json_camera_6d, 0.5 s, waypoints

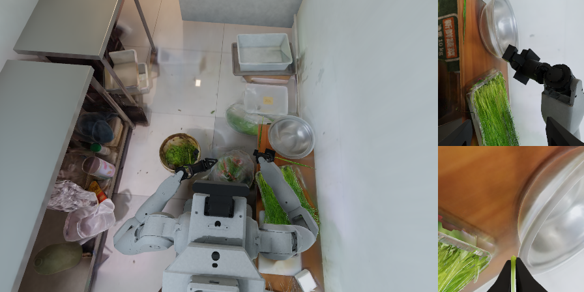R 357 69 1399, 47 -3 88, 28 -94 -19, 4. L -28 96 1242, 87 -28 41, 35 -23 -91, 59. Camera 1490, 1 -34 -94
{"right": {"position": [0.357, 0.069, 1.399], "rotation": [-0.836, -0.337, 0.434, 0.283, -0.941, -0.185], "gripper": 0.004}, "left": {"position": [-0.028, 0.096, 1.242], "rotation": [-0.349, -0.932, 0.103, 0.350, -0.232, -0.908], "gripper": 0.059}}

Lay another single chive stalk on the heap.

{"right": {"position": [0.386, 0.154, 1.375], "rotation": [-0.515, -0.662, 0.545, 0.632, -0.722, -0.281], "gripper": 0.001}, "left": {"position": [-0.029, 0.095, 1.241], "rotation": [-0.349, -0.931, 0.103, 0.349, -0.231, -0.908], "gripper": 0.060}}
